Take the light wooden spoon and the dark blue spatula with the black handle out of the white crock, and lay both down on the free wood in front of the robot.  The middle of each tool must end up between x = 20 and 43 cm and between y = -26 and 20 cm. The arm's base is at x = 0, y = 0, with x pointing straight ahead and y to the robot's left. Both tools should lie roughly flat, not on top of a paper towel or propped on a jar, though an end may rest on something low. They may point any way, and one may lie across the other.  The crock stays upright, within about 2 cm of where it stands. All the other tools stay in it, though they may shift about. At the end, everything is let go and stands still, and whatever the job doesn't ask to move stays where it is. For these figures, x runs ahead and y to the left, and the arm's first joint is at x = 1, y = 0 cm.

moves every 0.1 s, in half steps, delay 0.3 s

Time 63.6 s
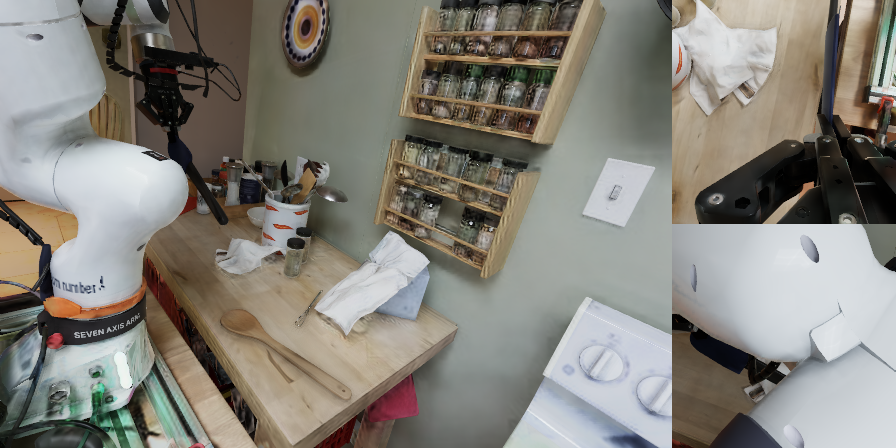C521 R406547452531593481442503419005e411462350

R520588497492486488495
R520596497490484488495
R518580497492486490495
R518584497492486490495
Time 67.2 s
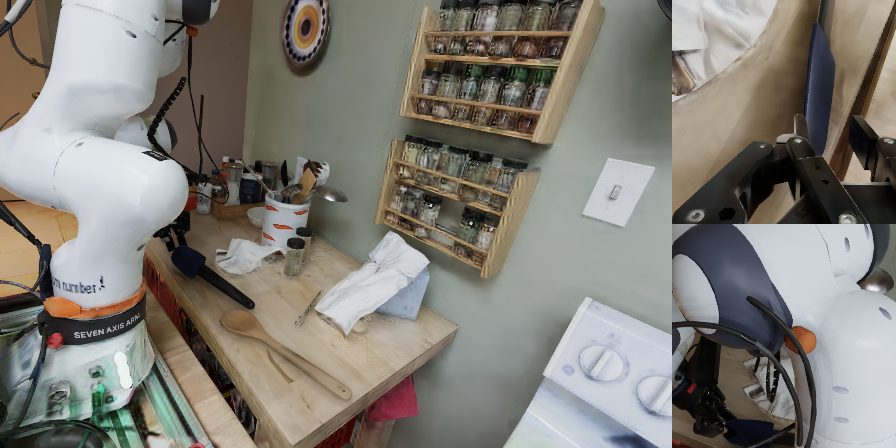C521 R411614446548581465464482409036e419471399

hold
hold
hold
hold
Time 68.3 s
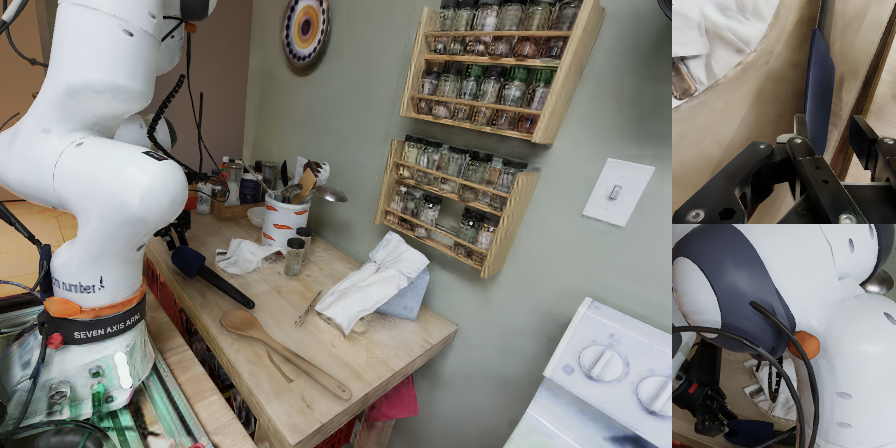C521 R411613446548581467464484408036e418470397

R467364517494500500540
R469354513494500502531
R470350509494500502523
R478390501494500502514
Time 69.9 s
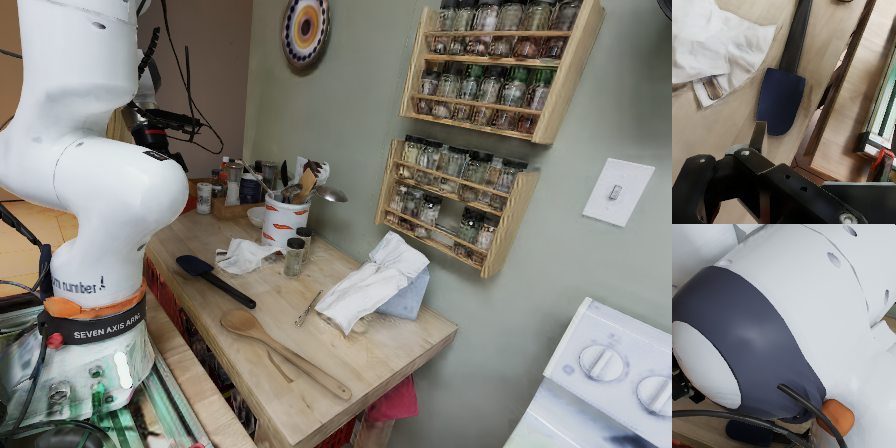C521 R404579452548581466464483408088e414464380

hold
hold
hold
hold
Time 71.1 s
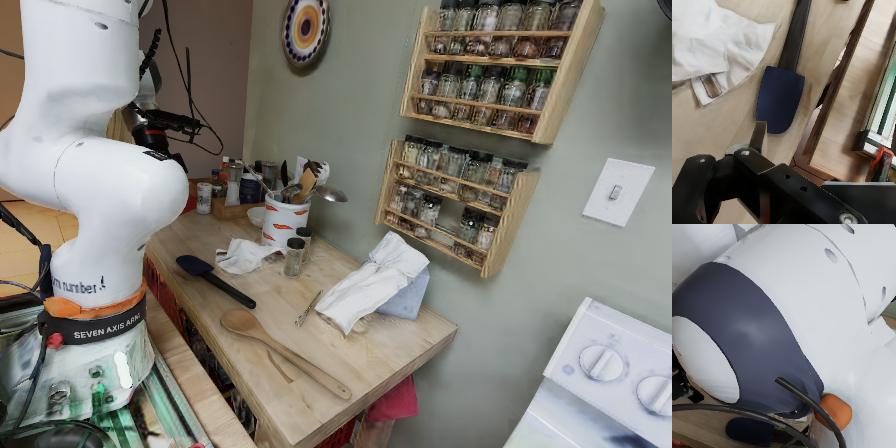C521 R403579452548581466464482408088e414464381

hold
hold
hold
hold
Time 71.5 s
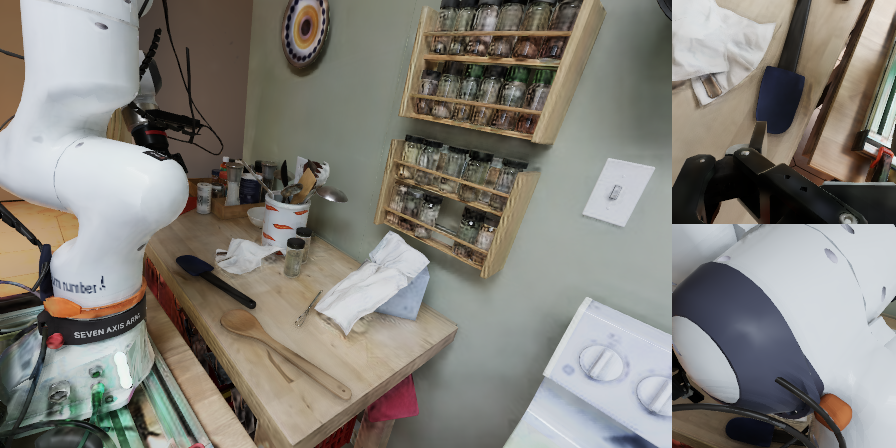C521 R403579452548581466464482408088e414464381

done
